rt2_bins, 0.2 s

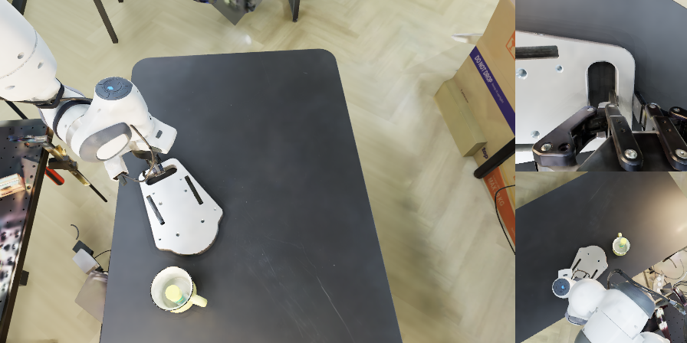R 442 199 17, 0 0 -100, -42 91 0, 20. Camera 691 -291 907, 3 46 -89, 100 -7 0

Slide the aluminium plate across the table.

0 128 128 128 128 127 129 153
